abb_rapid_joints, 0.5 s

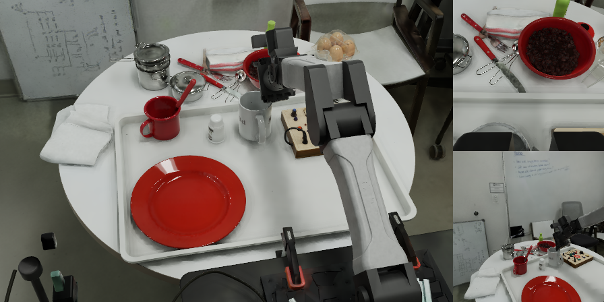R joints 0 158 126 -13 0 -1, 646 -5 106, 71 -1 -71, 0 -100 1, 6. Camera -277 288 947, 67 -13 -73, -20 -98 0
MoveAbsJ [-0.4,158.0,125.9,-12.9,0.2,-0.6], vmax, fine, tool0;
g_MoveTo 5.7;

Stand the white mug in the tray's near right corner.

MoveAbsJ [-0.3,152.8,129.0,-16.7,-0.3,-0.7], vmax, fine, tool0;
g_MoveTo 0.0;
